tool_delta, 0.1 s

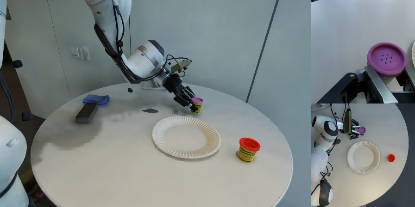R 177 300 601, 71 59 -39, -47 -3 -88, 38. Camera 339, 1 43 90, 100 -2 0

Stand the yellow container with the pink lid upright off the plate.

R496492498502503502462
